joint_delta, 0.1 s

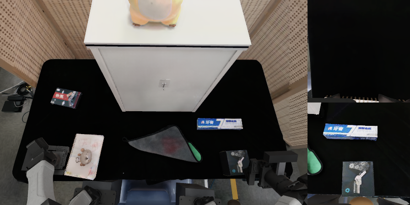R joints -59 73 76 -77 -30 -61, 163 -417 191, 55 7 -83, 11 -99 -1, 74. L joints 45 77 40 -37 -13 -44, 154 418 16, 2 35 -94, 100 1 3, 74. Camera 149 -8 901, 37 1 -93, 7 -100 1

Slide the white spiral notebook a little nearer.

R500500500500500500499 L493469499427494445500
